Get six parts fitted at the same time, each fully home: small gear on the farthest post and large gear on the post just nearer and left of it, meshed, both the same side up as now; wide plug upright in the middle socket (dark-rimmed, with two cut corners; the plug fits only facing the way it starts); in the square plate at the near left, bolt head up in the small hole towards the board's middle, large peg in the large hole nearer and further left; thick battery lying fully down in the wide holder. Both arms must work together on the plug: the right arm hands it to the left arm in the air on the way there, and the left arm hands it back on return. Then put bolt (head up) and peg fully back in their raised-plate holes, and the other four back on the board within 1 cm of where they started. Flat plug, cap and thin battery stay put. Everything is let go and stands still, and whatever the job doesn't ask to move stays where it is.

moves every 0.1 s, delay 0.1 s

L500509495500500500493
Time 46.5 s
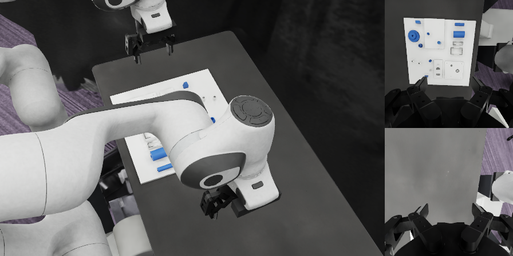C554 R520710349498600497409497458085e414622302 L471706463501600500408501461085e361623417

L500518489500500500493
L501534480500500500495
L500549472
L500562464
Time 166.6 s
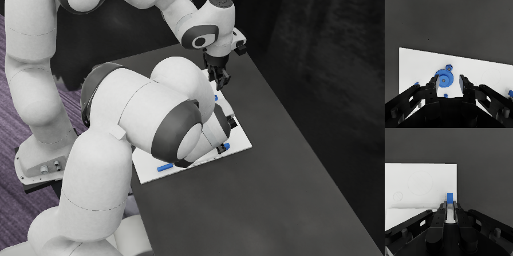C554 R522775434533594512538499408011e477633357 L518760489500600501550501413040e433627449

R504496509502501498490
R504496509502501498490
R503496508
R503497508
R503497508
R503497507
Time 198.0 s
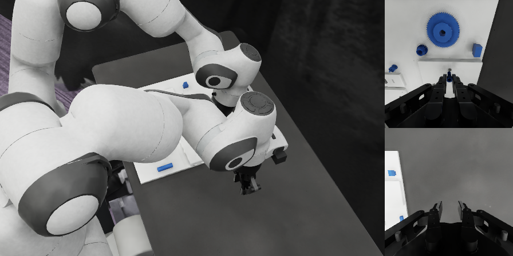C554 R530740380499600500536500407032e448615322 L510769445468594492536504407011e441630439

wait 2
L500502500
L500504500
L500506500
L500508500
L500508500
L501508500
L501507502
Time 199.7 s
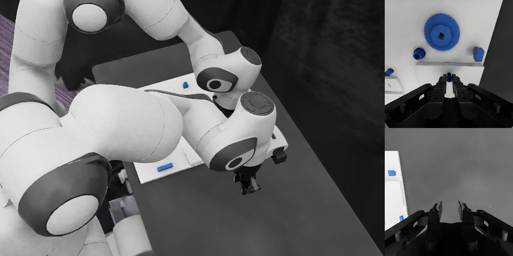C554 R530740380499600500536500407032e448615322 L510772445468594492536504407011e443632440

L504502502
L505502501
L505502501
L505502501
L505502501
L505502501
L505502501
L505502501
L505502501
L505502501
L505502501
L502503500501500496490
L499504500502500493490
L497505500502500490490
L496506499502500487490
L495507499503500486490
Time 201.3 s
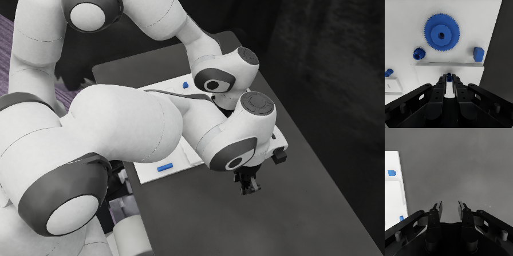C554 R530740380499600500536500407032e448615322 L510772445471595492536503407011e442631440

L494508499502500485490
L494507499502501489490
L494504499501501492490
L496503499501501495490
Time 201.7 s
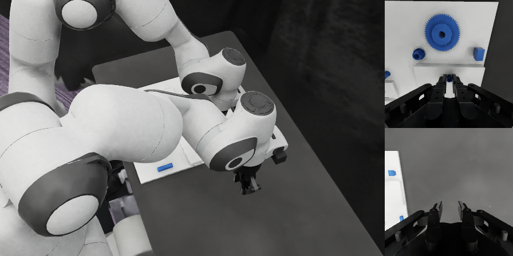C554 R530740380499600500536500407032e448615322 L510774445482598494537501407011e439629439

L498501500500501497490
L498501500
L498501500
L498501500
L498501500
L498501500
L498501500
L498501500
L498501500
L499500500500501499527
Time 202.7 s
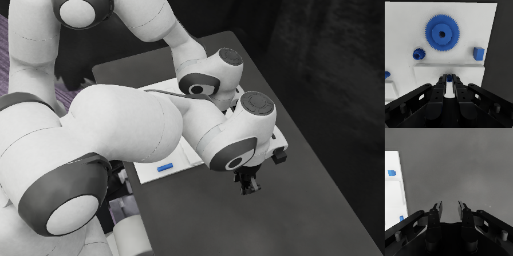C554 R530740380499600500536500407032e448615322 L510774445483598494537501407011e438628439

L500498500500500500527
L500498500500500500526
L499497500500500501518
L498494499500500501510
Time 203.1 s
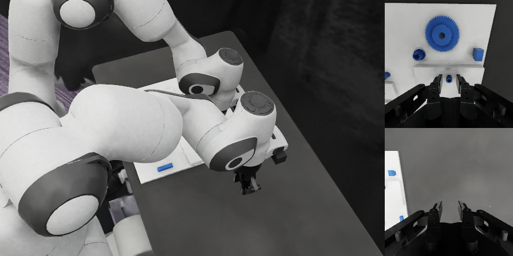C554 R530740380499600500536500407032e448615322 L510774445484599494537501407032e438628439

L498490499
L497484499
L496478499
L491465501
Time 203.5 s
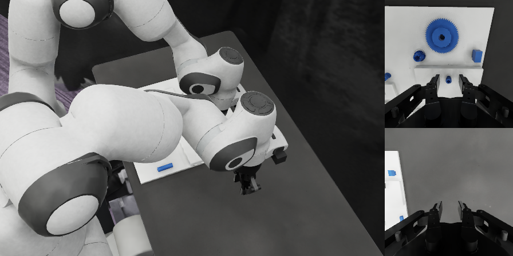C554 R530740380499600500536500407032e448615322 L511773445485599495537501407038e438628439

L486455502
L466458513
L446466523
L427479532499501503500
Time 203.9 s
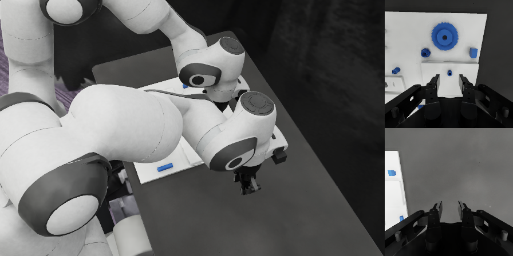C554 R530740380499600500536500407032e448615322 L510764447485599495538501407038e431624438

L414488537498502503500
L411491537498503503500
L412492535499503502500
L416492533499503500500
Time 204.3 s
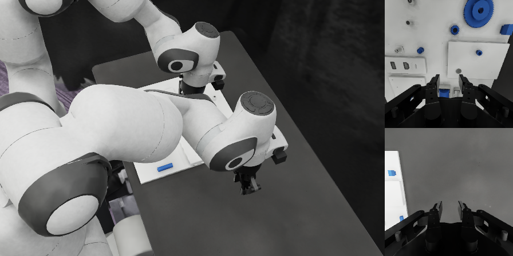C554 R530740380499600500536500407032e448615322 L490762459481598493539501408038e419619438

L418492533500504500500
L419492533500505499500
L421493532501505499500
L434501525501505499500
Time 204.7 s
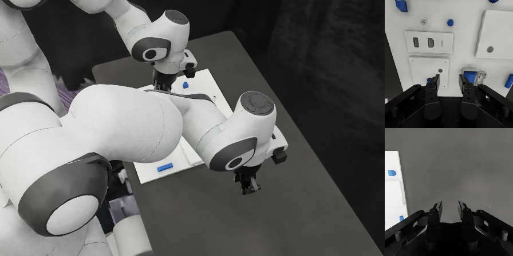C554 R530740380499600500536500407032e448615322 L468761471480598492540500408038e408616438

L446510518500504499500
L465516508500504499500
L478520501500505500500
L487520498500505500500
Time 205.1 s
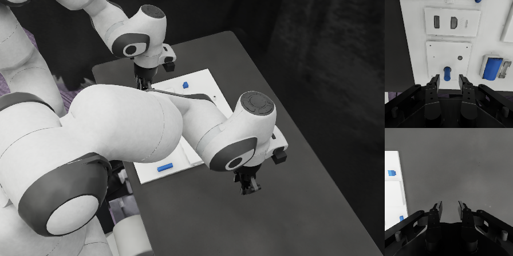C554 R530740380499600500536500407032e448615322 L455764478482598492540500409038e402615438

L491520498500505501500
L492519499500505501500
L492518499500505501500
L493516499500505501500
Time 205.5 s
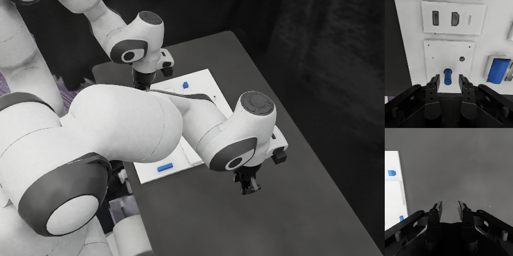C554 R530740380499600500536500407032e448615322 L454769477482598492540500408038e406616441

L493514499500504501500
L493509499500504501500
L493505499500504501500
L494502499500504501500
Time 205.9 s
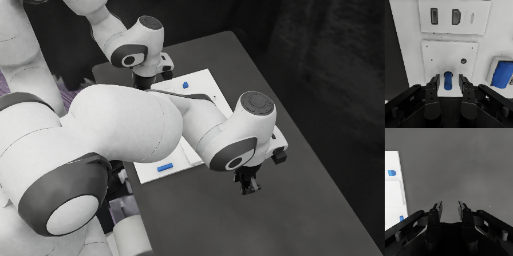C554 R530740380499600500536500407032e448615322 L453773477482598493540500408038e409617443

L494501499500504501500
L494501499500504501500
L494501499500504501500
L495501499500504501500
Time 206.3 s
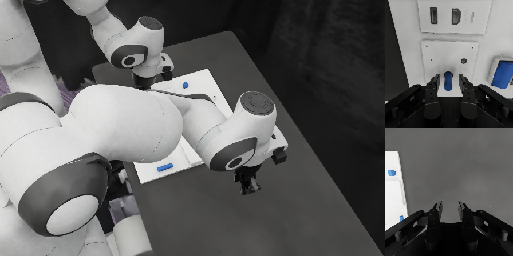C554 R530740380499600500536500407032e448615322 L453773477482598493539501408038e410617443

L495500499
L497500499
L498500498
hold
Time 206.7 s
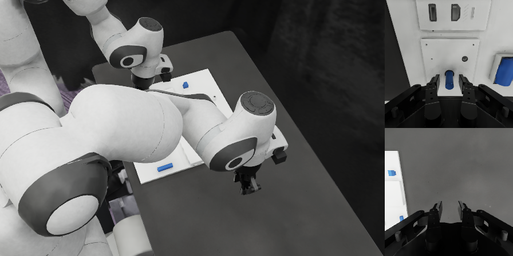C554 R530740380499600500536500407032e448615322 L452773477480598493536501407038e410617443

hold
hold
hold
hold
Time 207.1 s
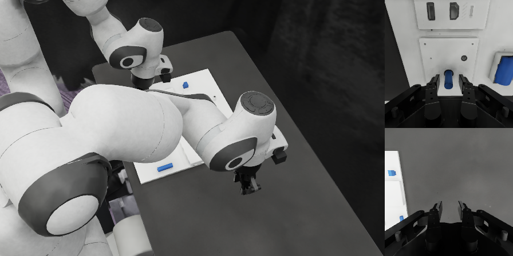C554 R530740380499600500536500407032e448615322 L452773477480598493536501407038e410617443

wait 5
L500499500500499500462
L500499500500499500462
L500499500500499500464
L500500500500499500473
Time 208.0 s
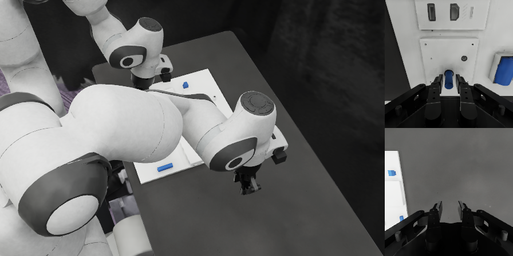C554 R530740380499600500536500407032e448615322 L452773477481598493536501407022e410617443

L500500500500499500482
L499500499500499500485
L498496499500499500485
L497493498500499500485
L498487498
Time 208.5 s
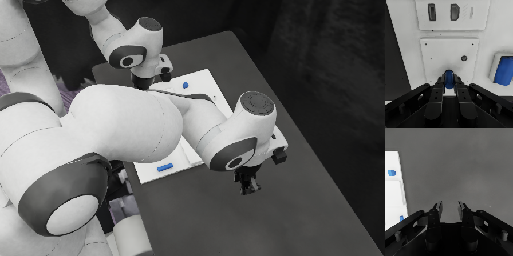C554 R530740380499600500536500407032e448615322 L452773477481598493536501407015e409617442

L498482499
L497478499
L497476499
L505473493499500502490
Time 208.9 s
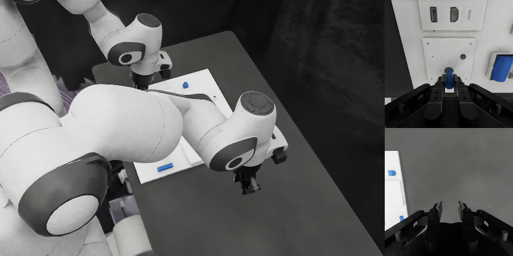C554 R530740380499600500536500407032e448615322 L452769477482598493536501407015e404616440

L513472488499500503490
L532478476499500506490
L549485467498500507490
L563493459498499509490
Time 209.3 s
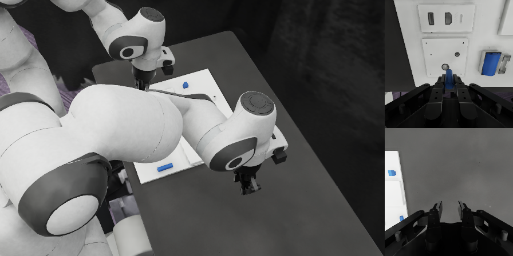C554 R530740380499600500536500407032e448615322 L456762474480598494535501406015e400615437

L568499456497499510490
L570504456496499511490
L570508457496498512490
L565510461496498511490
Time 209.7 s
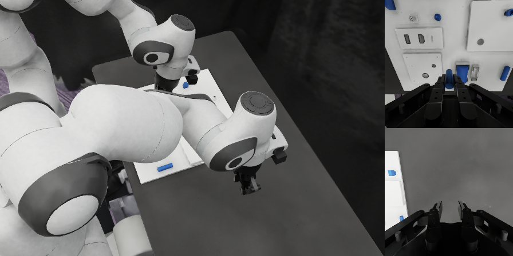C554 R530740380499600500536500407032e448615322 L473759461474596494534503406015e408616436

L560512465496498511490
L545517473496498509490
L532521481496497507490
L519523488496497506490
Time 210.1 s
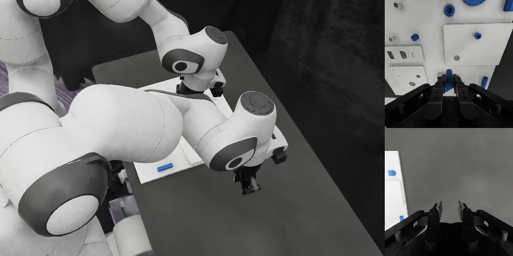C554 R530740380499600500536500407032e448615322 L488760453468595493533505406015e422620438

L511522491497497505490
L508519492497497504490
L508516493497498503490
L508512493498498502490
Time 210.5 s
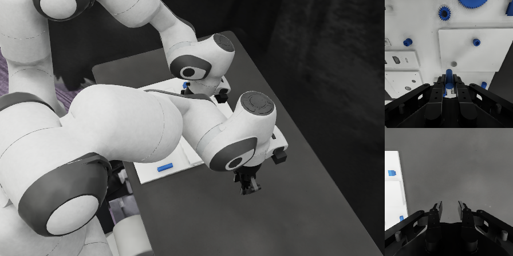C554 R530740380499600500536500407032e448615322 L490765452465593492533505406015e429623439

L509509493498498501490
L509507493498498501490
L509506493
L509506493498498500490
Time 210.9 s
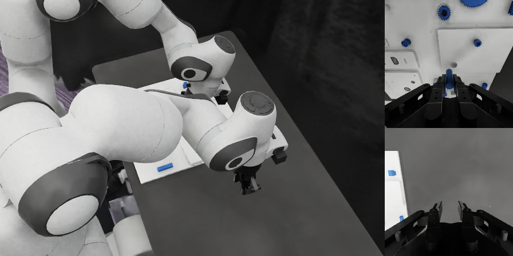C554 R530740380499600500536500407032e448615322 L490766452464593492533505406015e430623439

L508506493498498500490
L507506494
L506505495
L504503497
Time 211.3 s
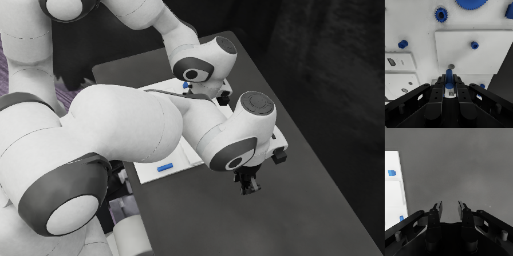C554 R530740380499600500536500407032e448615322 L491767450464593490534504406015e431624440

L502501499
hold
hold
L499499501
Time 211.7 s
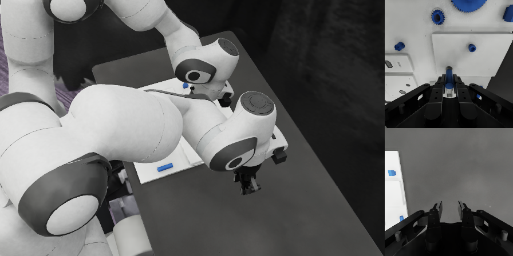C554 R530740380499600500536500407032e448615322 L492768450464593490535503406015e433625440

L498499501
L498499501
L498499501
L498499501
L498499501
L498499500
L498499500
L498499499
L498499499
L498499499
L498499499
L499499500
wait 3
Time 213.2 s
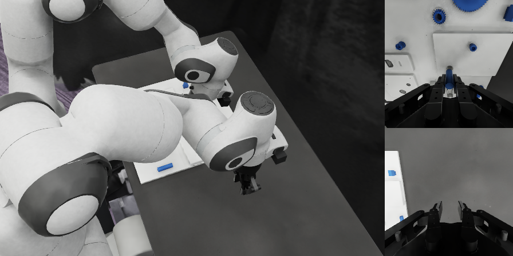C554 R530740380499600500536500407032e448615322 L492768450464593490535503406015e432625440

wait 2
L500502499
L500505499
L500506499
L500508499
L501509500
